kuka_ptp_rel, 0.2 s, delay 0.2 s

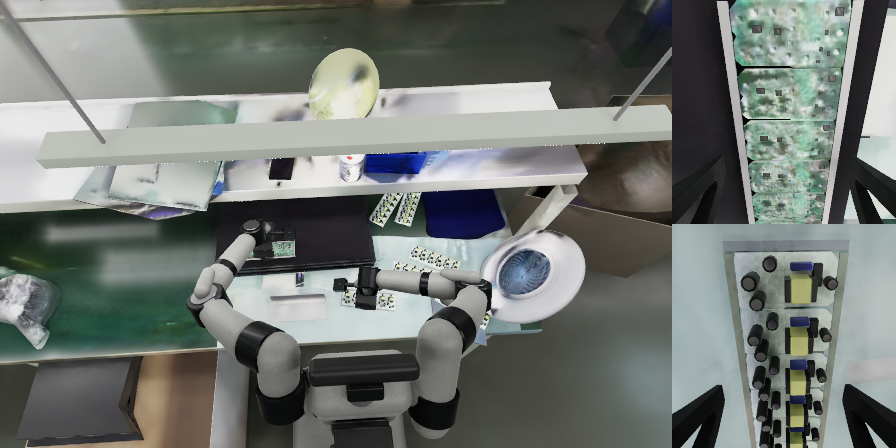R joints -46 32 -80 -104 19 69 -24, 336 -76 30, 0 -1 -100, 98 -19 0, 74. L joints -51 39 -60 -72 -13 21 -66, 518 254 88, 0 -1 -100, -100 -1 0, 79. Camera -114 50 1323, 50 -3 -87, -7 -100 0

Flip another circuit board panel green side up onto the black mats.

R: PTP_REL {A1 0.35, A2 -0.35, A3 -0.03, A4 0.68, A5 -0.32, A6 -0.33, A7 -0.02}
R: GRIP(75.5)
L: PTP_REL {A1 -0.20, A2 0.18, A3 -0.04, A4 -0.26, A5 0.13, A6 0.05, A7 -0.13}
L: GRIP(79.9)
